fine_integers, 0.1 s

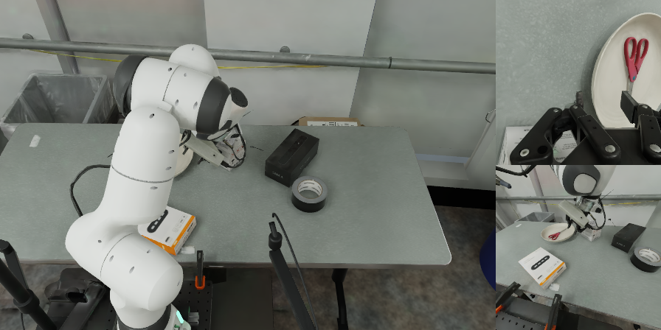R 579 -56 83, 17 47 -87, 32 81 50, 51. Camera -421 -234 1116, 68 -1 -73, -1 -100 0
57893,-5609,8326,5517,29087,7750,5057

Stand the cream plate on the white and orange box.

58018,-5872,7976,5751,28913,7685,5039
